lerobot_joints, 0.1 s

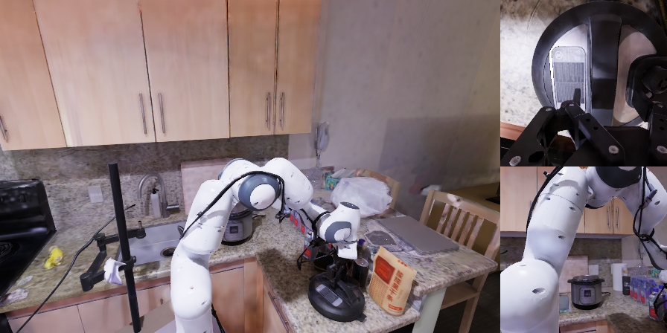R joints -26 19 5 -118 -3 135 82, 547 -209 94, -1 2 -100, 98 -18 -1, 66. Camera -264 -537 836, 66 69 -29, 73 -69 0
{"j1.pos": -25.7, "j2.pos": 19.2, "j3.pos": 4.9, "j4.pos": -117.9, "j5.pos": -2.8, "j6.pos": 135.4, "j7.pos": 82.1, "grip.pos": 77}

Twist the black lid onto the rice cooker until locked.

{"j1.pos": -25.4, "j2.pos": 18.4, "j3.pos": 4.6, "j4.pos": -119.2, "j5.pos": -3.4, "j6.pos": 136.6, "j7.pos": 82.0, "grip.pos": 78}
